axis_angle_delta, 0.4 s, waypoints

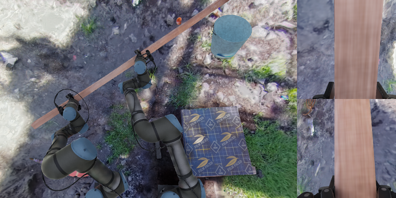R 1005 -6 313, 76 7 -65, -56 -46 -69, 48. L 656 487 282, 61 35 -71, 55 45 70, 59. Camera 149 -199 1563, 36 9 -93, 3 -100 -9

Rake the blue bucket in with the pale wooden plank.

right position: 1.1 -0.2 -8.3; rotation: 0.99 0.09 -0.06 3.1; gripper: 0.7
left position: -1.9 3.9 -5.8; rotation: 0.95 0.29 0.09 3.3; gripper: 5.9
